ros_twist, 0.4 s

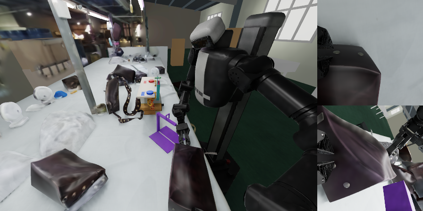R 237 207 68, 20 96 -20, 90 -26 -34, 11. L 341 519 83, 28 -56 -78, -42 -80 43, 9. Camera 482 658 662, -15 -84 -52, -98 18 -1

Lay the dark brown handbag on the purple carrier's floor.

right_twist: {linear: {x: 0.000, y: 0.000, z: 0.000}, angular: {x: 0.00, y: 0.00, z: 0.00}}
right_gripper: {position: 0.010}
left_twist: {linear: {x: 0.001, y: 0.001, z: 0.013}, angular: {x: 0.00, y: 0.01, z: 0.00}}
left_gripper: {position: 0.011}
